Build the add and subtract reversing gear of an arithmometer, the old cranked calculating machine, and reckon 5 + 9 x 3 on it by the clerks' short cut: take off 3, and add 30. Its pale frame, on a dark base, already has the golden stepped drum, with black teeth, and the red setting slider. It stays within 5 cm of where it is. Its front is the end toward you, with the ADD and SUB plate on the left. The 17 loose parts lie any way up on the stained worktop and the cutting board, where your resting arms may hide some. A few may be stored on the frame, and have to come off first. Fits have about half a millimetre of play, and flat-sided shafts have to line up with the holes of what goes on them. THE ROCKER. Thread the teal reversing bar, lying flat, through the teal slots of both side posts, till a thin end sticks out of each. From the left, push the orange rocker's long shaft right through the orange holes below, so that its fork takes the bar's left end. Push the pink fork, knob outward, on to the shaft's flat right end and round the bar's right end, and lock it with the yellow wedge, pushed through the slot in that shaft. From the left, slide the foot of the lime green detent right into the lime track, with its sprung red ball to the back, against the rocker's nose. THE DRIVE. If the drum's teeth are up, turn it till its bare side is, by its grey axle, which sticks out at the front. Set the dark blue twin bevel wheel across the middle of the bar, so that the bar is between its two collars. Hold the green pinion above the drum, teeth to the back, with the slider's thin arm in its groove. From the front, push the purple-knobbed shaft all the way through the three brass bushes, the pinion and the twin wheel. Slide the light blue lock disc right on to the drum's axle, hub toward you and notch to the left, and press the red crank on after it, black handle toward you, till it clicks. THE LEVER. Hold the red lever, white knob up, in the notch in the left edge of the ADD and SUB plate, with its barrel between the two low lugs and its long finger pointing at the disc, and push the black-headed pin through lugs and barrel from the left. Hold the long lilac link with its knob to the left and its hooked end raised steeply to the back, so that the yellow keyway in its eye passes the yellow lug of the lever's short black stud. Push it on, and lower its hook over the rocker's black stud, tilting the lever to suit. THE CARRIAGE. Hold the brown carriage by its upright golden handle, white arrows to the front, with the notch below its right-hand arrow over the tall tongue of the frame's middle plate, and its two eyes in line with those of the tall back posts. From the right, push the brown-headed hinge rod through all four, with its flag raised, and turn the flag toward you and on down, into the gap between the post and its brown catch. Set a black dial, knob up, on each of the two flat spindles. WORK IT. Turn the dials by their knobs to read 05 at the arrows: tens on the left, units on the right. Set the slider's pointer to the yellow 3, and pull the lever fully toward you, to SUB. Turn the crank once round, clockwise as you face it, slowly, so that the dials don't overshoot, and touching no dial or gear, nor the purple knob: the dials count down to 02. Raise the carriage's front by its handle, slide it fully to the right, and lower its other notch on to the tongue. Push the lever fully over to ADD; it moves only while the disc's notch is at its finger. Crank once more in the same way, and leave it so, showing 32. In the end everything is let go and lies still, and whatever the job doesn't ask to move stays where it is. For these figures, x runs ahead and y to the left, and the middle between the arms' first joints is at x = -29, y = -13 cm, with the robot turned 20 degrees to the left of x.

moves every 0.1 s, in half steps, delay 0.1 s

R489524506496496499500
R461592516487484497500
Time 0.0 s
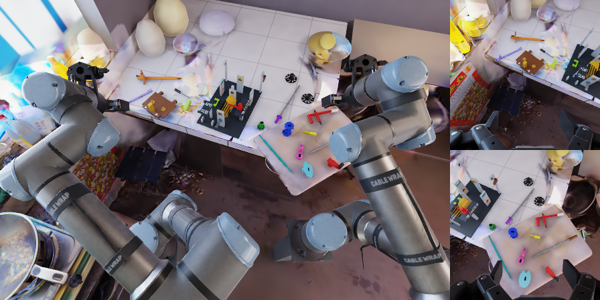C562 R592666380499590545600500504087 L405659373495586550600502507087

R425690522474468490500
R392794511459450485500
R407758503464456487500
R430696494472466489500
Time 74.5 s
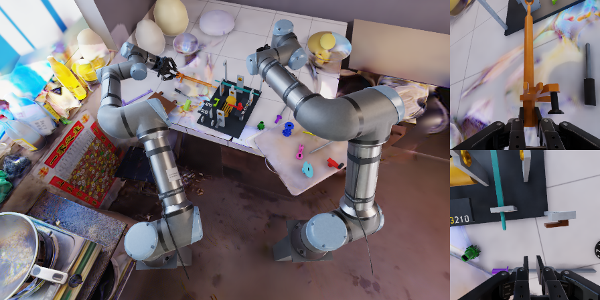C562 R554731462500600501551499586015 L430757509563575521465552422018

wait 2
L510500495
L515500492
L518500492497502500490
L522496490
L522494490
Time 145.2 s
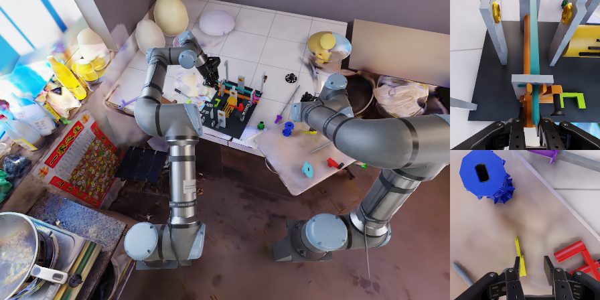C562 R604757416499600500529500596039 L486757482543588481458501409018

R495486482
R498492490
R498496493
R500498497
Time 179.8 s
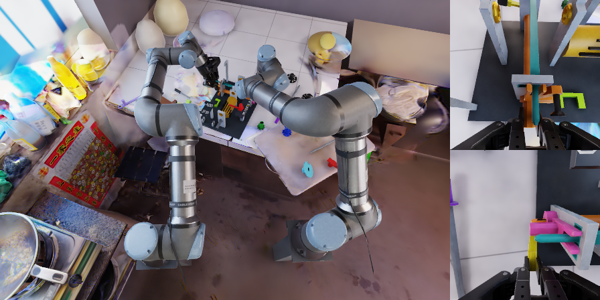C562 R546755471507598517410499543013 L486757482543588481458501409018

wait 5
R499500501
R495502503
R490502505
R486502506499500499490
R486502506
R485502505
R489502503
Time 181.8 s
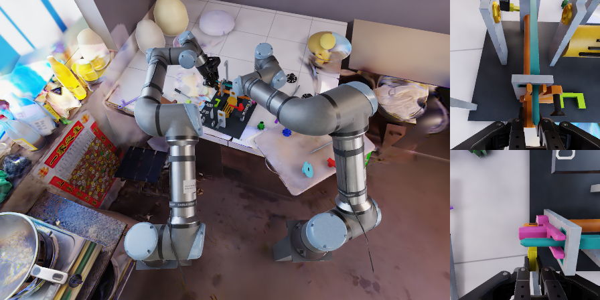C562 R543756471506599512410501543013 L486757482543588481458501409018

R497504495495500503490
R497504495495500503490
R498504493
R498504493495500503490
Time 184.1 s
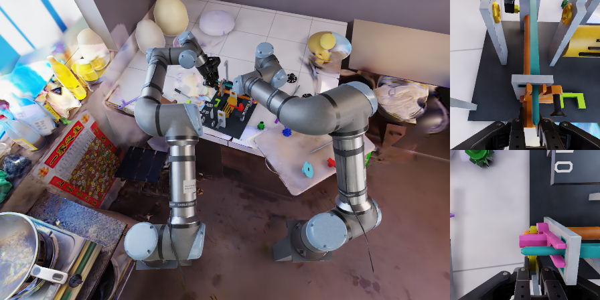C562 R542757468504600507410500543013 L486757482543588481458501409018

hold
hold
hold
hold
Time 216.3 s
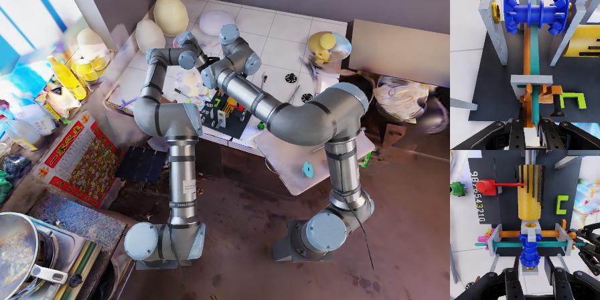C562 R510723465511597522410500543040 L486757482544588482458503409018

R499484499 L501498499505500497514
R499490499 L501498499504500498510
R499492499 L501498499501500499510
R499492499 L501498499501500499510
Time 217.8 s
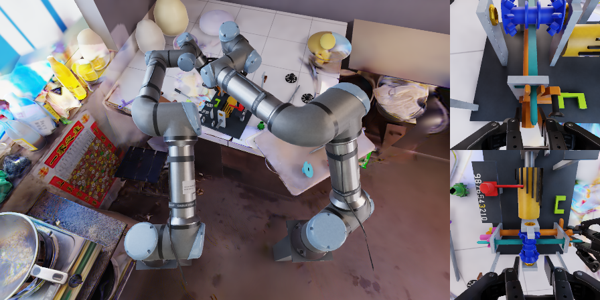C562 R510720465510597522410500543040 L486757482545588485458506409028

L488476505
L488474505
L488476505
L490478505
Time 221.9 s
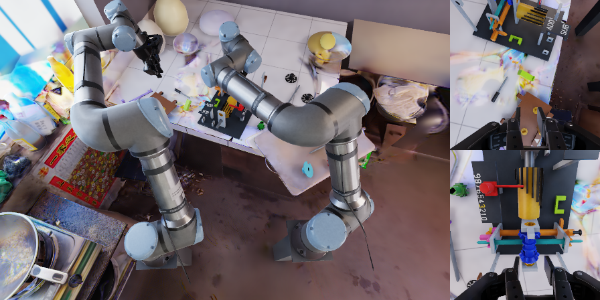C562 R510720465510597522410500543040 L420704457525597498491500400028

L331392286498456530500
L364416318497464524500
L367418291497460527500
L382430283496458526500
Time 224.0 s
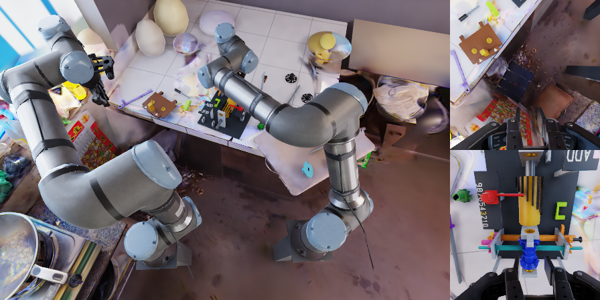C562 R507721461514597519410505543040 L384682399500600500530500405028

R412508358472496459500
R410500340470494452500
R412490325473492446500
R420476316475490441500
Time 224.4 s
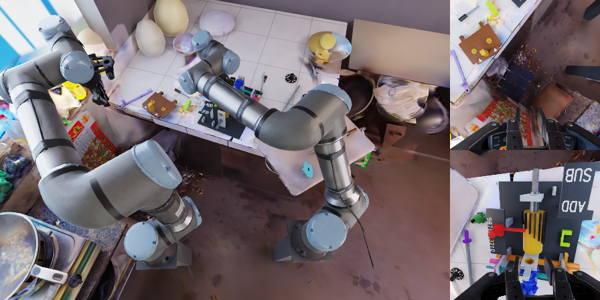C562 R497723445529595508411524539040 L384682399500600500530500404028

R428464313478488438500
R438452317483486437500
R447442325486486437500
R455436340491484441500
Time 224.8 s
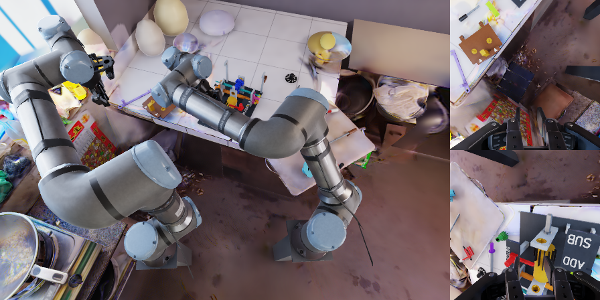C562 R488719423552586500419549532040 L384682400500600500530500404028

R463432358495484445500
R471436378497484452500
R477442402500486460500
R483456429501490472500
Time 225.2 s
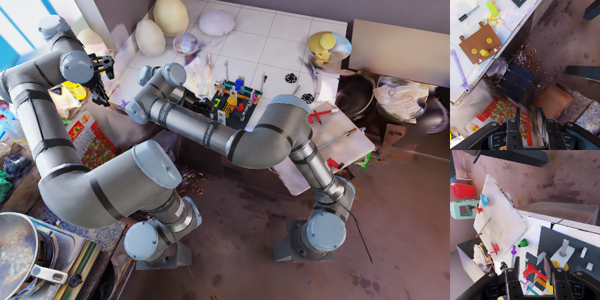C562 R483713406568573501429566526040 L384682400500600500530500404028

R489472455500494482500
R493484475501496490500
R495492488
R497496495
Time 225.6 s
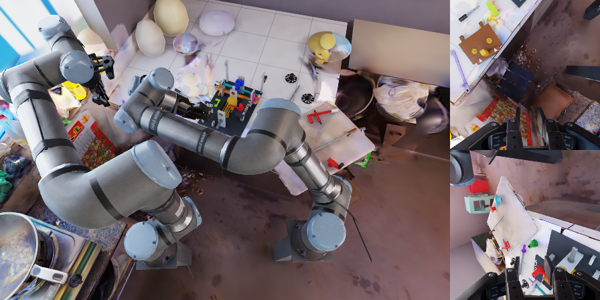C562 R482708398576565504436574523040 L384682400500600500530500404028

hold
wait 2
R498518509499496492500
R496564531501488472500
R492626560501474445500
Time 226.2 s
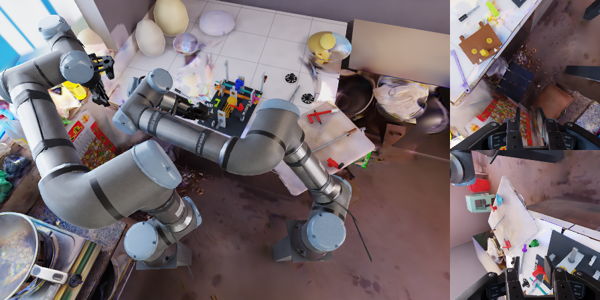C562 R481708398577563505438575523040 L384682399500600500530500404028

R488688586499458419500
R483732600497446404500
R485690580497456422500
R483688573494454428500
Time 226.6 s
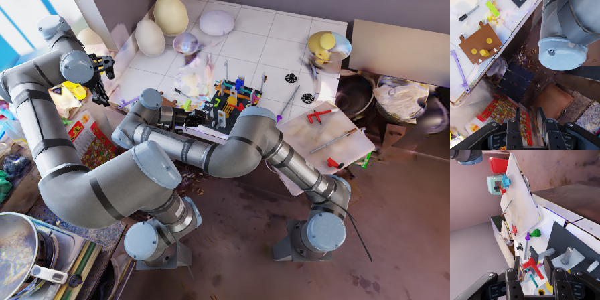C562 R480727407591539517459590515040 L384682399500600500530500404028

R486652555494464444500
R491608537495474461500
R494570524496484475500
R499538513498490487500
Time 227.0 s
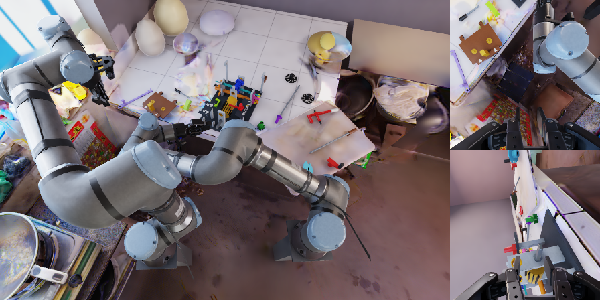C562 R478746414594516531481598508040 L384682399500600500530500404028

R499518507500496494500
R500508503
R501506501
hold
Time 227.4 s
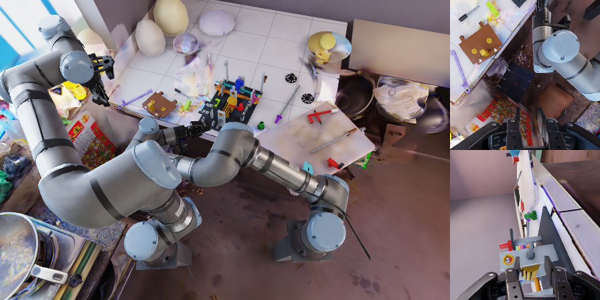C562 R478749415593512534484598507040 L384682399500600500530500404028

hold
hold
hold
hold
R510500504500500500482
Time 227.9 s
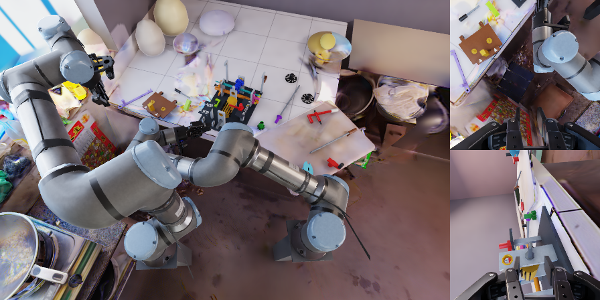C562 R478750415593512534485599507040 L384682399500600500530500404028

R520500507500500500482
R529500510500500500482
R530498511
R529498510500500500490
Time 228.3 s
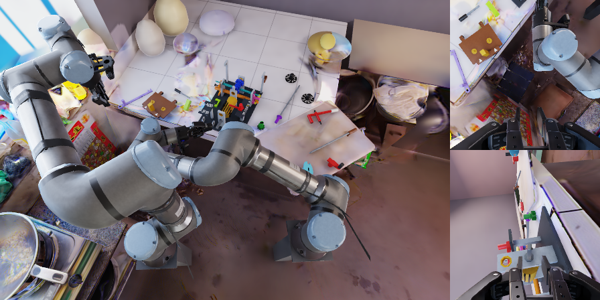C562 R479750416593512534485599507032 L384682399500600500530500404028

R529498510
R526498510
R525498508
R522498509
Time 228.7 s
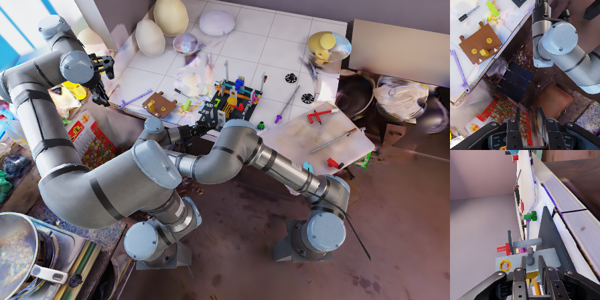C562 R483750417593512534485599508022 L384682399500600500530500404028

R520498507
R519498509
R517498507
R516498506
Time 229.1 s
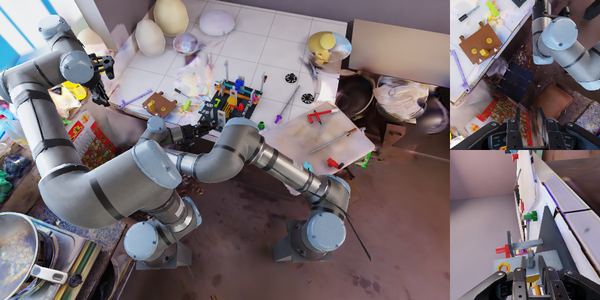C562 R486751418593512534485599508022 L384682399500600500530500404028

R514498505
R512498505
R510498504
R510498504
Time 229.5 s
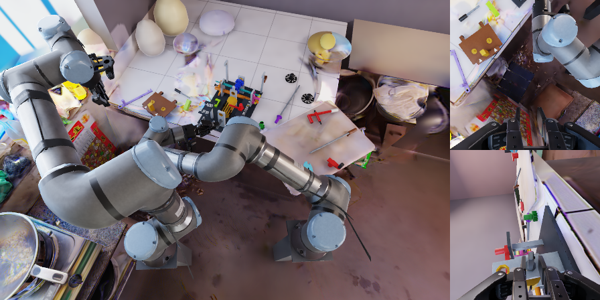C562 R488751418593512534485599508022 L384682399500600500530500404028

R510496504
R509496502
R507496504
R507496504
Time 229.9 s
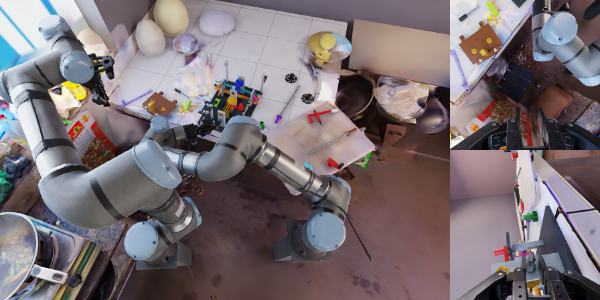C562 R489751419593512534485599508022 L384682399500600500530500404028

R507496504
R507496504
R507496504
R509496502
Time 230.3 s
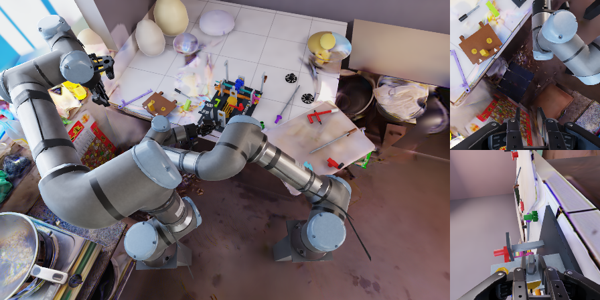C562 R490751419593512534485599508022 L384682399500600500530500404028

R509498502
R509498502
R506496502
R503496503
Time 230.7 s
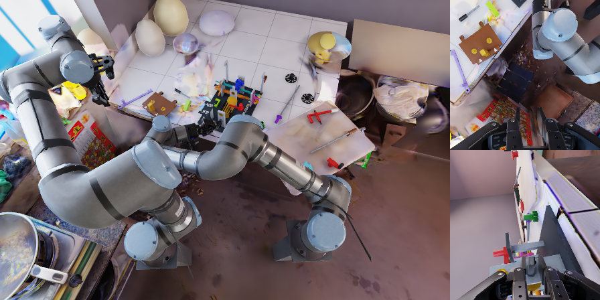C562 R491751419593512534485599508022 L384682399500600500530500404028

R501496501500500500478
R501496501500500500478
R500496500500500500478
R500496500
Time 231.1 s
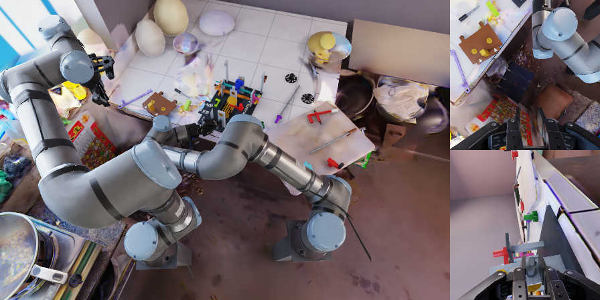C562 R491751420593512534485599508017 L384682399500600500530500404028

R500496500500500500487
R497494500499500501490
R497494500499500501490
R497494500499500501490
R497494500
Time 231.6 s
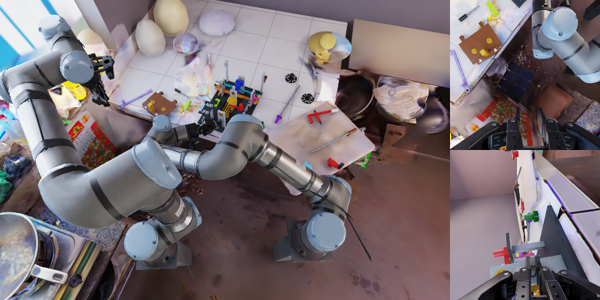C562 R491751420593512534485599507010 L384682399500600500530500404028

R497494500
R497494500
R497494500
R499494499
R499494499
R499494499
R499494499
R499494499
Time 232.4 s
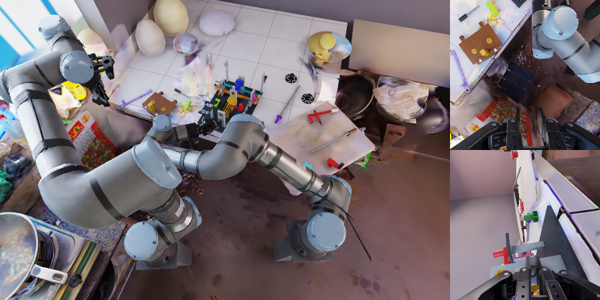C562 R491751420593513533484599507010 L384682399500600500530500404028

R499494499
R499494499
R499494499
R499494499
R499494499
R499494499
R499494499
R499494499
R499494499505498510490
R497496500510498519490
R497496500514498529490
R497496500519500536490
R497498500521500540490
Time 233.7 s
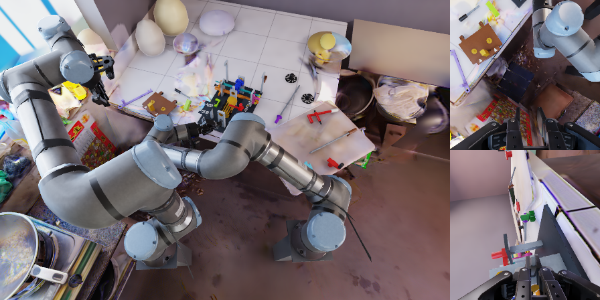C562 R491751420592518534478597510010 L384682399500600500530500404028

R497498500521500543490
R497498500521500543490
R497498500521500543490
R497498500521500543490
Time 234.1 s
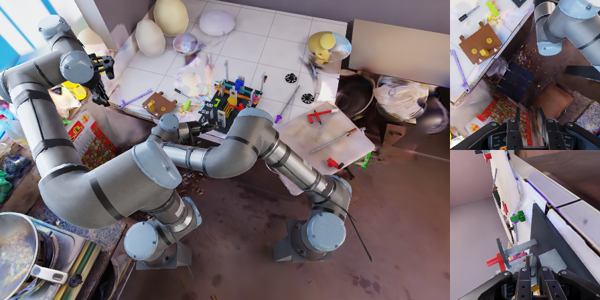C562 R491752420588530536462591518010 L384682399500600500530500404028

R497496500521500543490
R497496500521500543490
R497496500520500544490
R494496500520500544490
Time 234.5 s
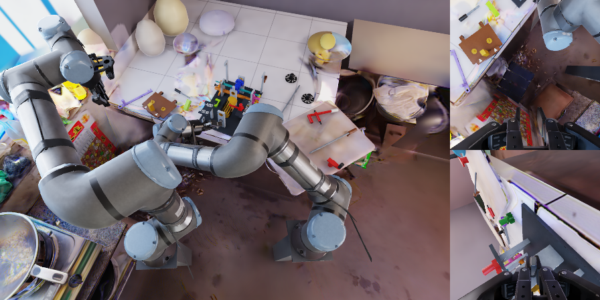C562 R490752420582542539447581525010 L384682399500600500530500404028

R494498500520500544490
R494498500521500543490
R494498500521500543490
R494496500522500544490
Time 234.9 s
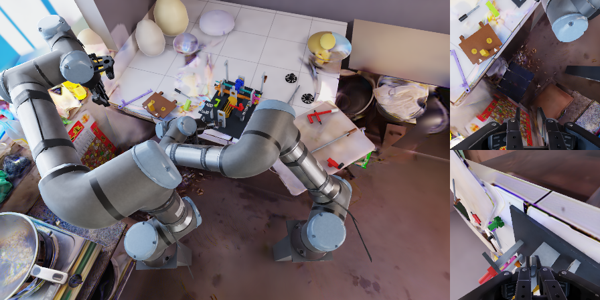C562 R490752420574552542435569531010 L384682399500600500530500404028

R494496500522500544490
R494496500522500544490
R494496500522500544490
R494496500522500544490
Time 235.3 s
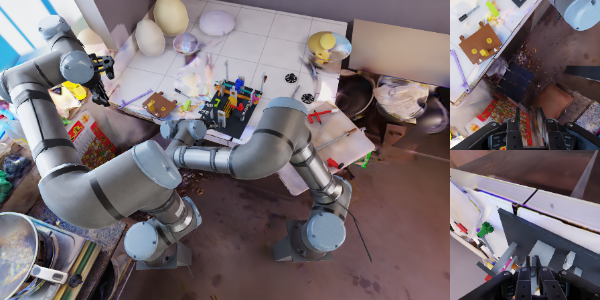C562 R490753420563561548422551537010 L384682399500600500530500404028

R494494500522500544490
R493494502520498544490
R493494502520498544490
R493494502520498544490
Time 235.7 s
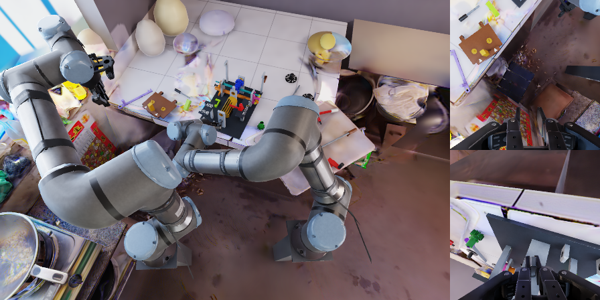C562 R490753420552567553415533541010 L384682399500600500530500404028

R493494502522500544490
R493494502522500544490
R493494502522500544490
R493494502522500544490
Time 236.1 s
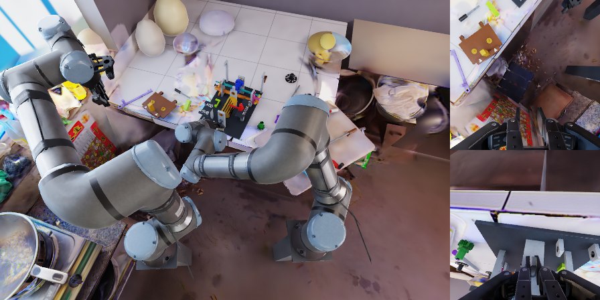C562 R489753420539571559410514542010 L384682399500600500530500404028

R493492502522500544490
R493492502522500544490
R493492502521500545490
R493492502521500545490
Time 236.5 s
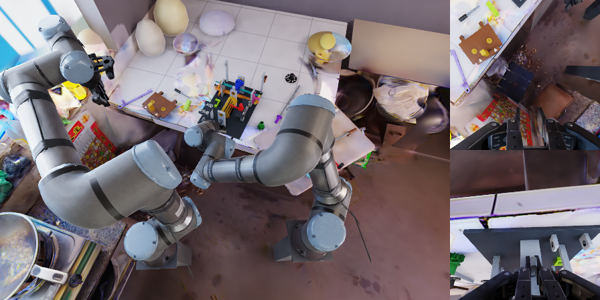C562 R489753421526571565410494543010 L384682399500600500530500404028

R493492502521500545490
R493492502521500545490
R492492503521500545490
R492492503522500544490
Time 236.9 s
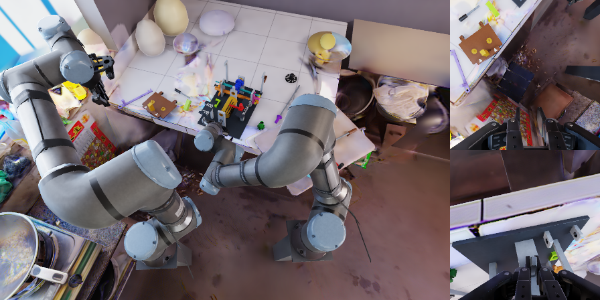C562 R488752421514569571413474541010 L384682399500600500530500404028

R492494503522500544490
R493492502522500544490
R493492502522500544490
R495490503521500545490
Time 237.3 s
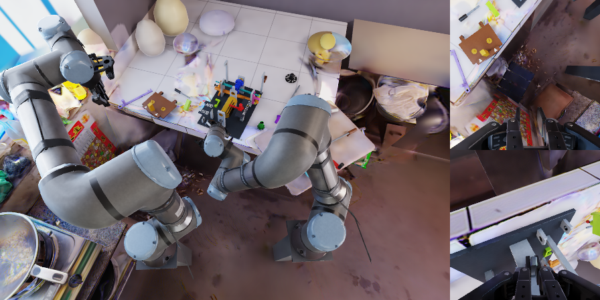C562 R488752421503565576418458539010 L384682399500600500530500404028

R495490503521500545490
R495490503521500545490
R496492502521500545490
R496492502521502545490
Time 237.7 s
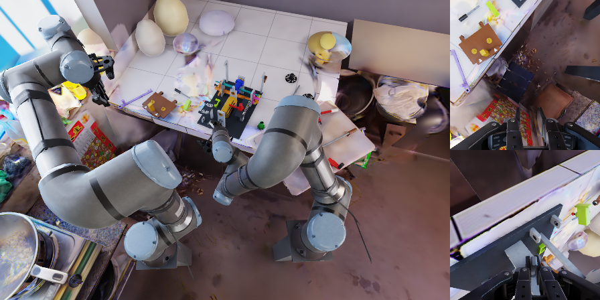C562 R487752421492558581427441534010 L384682399500600500530500404028

R496492502521502545490
R496492502521502545490
R496492502521502545490
R499492501518500534490
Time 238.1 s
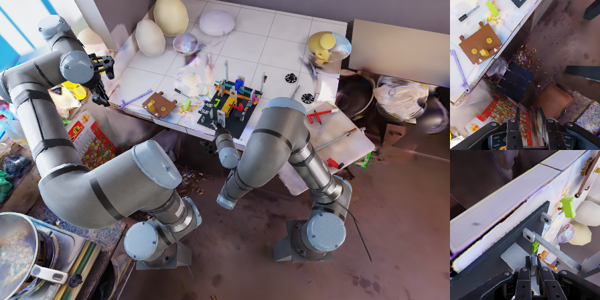C562 R487752421482548586439426529010 L384682399500600500530500404028

R500494500513500525490
R500494500508500515490
R500496500505500510490
R499496501
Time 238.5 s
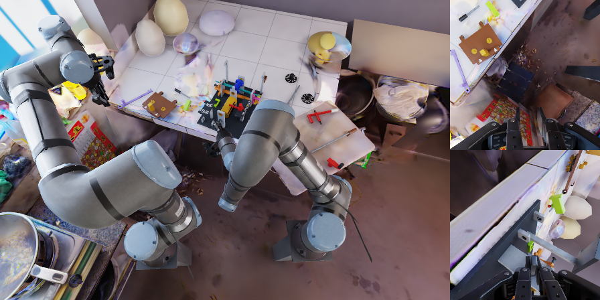C562 R487751421477540589450417524010 L384682399500600500530500404028

R499496501
R499496501
R499496501
R499496501
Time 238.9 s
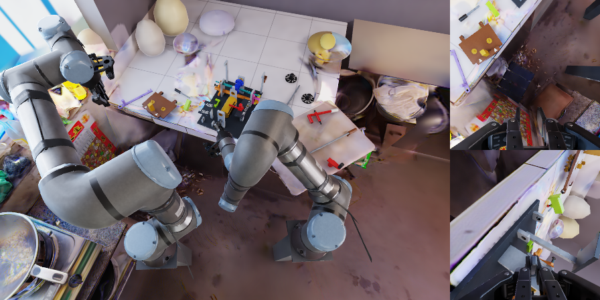C562 R487751421476539589451416524010 L384682399500600500530500404028

R499496501
R499496501
R499496501
R499496501
R499494499
R497494497500500500490
R497494497500500500514
R497494497500500500514
R499492499501500501514
R499492499501500501514
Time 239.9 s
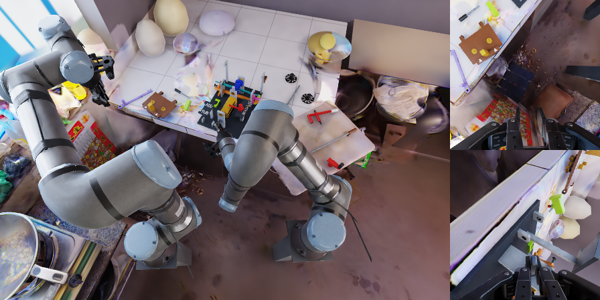C562 R487751421476540589450417524011 L384682399500600500530500404028

R497494500501500501511
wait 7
R503496487
R507490477
R509486468
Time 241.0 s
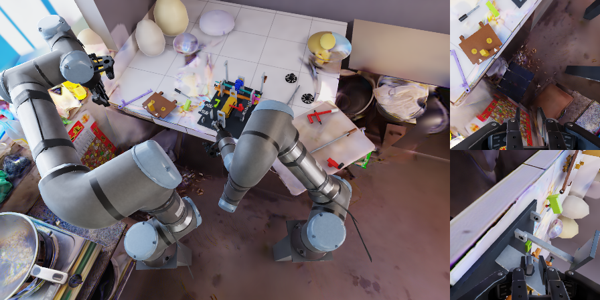C562 R486750421476539589450416523023 L384682399500600500530500404028

R510480461
R510478461
R516480461498504506500
R523480462498506511500
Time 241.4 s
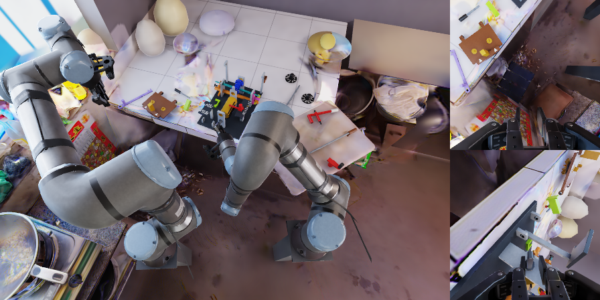C562 R488749416476539589450416523023 L384682399500600500530500404028

R528482463495510517500
R524484470497510516500
R530488478494516524500
R535492488492520533500
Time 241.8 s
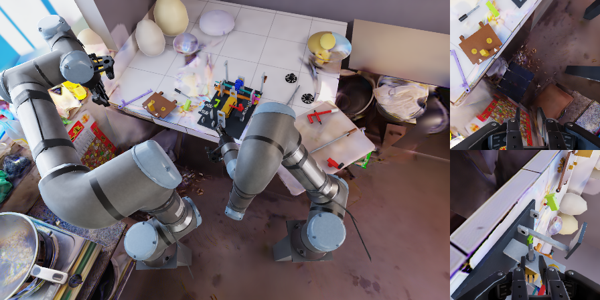C562 R490747412477539589456414526023 L384682399500600500530500404028

R532496494492518530500
R537498498491522535500
R540498500490526539500
R536498502492522533500
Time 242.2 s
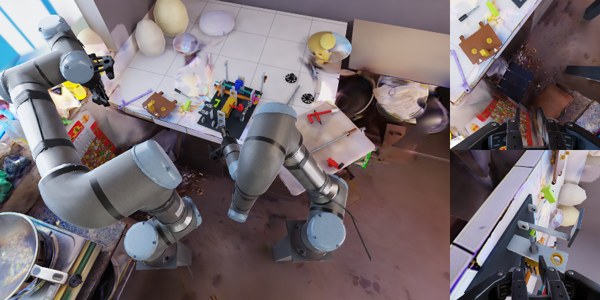C562 R493747411479539590467411531023 L384682399500600500530500404028

R540500503491524537500
R543500503491526540500
R536500502492522533500
R538498502491524537500
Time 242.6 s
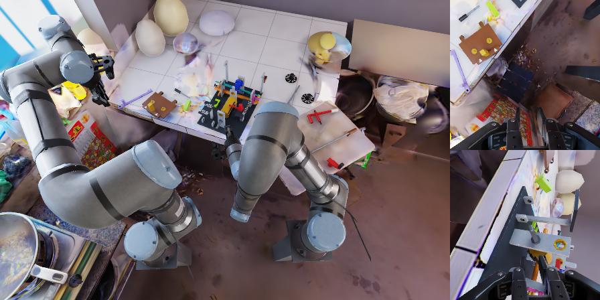C562 R498747411482540590486408538023 L384682399500600500530500404028

R541500502491526540500
R536498502492522533500
R540500500491526537500
R541500502491526540500
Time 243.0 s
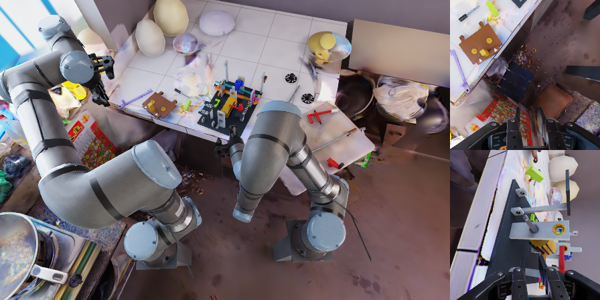C562 R503747411485540590504409541023 L384682399500600500530500404028

R536500502492522533500
R540500503492524536500
R543500503492526539500
R536500502494524534500
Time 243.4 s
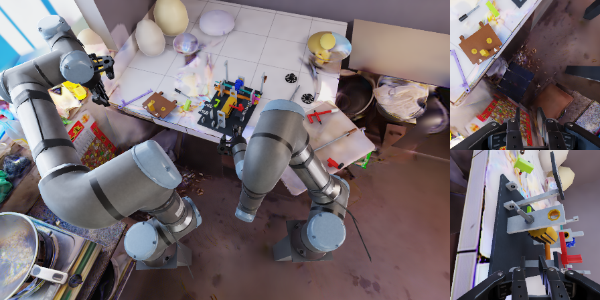C562 R507748412488542590522413543023 L384682399500600500530500404028

R540500500494526537500
R541500502494528540500
R537500501494524534500
R540500500494526537500
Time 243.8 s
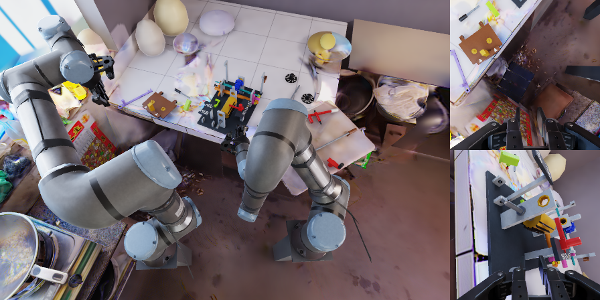C562 R512748412491542590540418542023 L384682399500600500530500404028

R541500502494526540500
R536500502496522534500
R538500502497526537500
R541500502497528540500
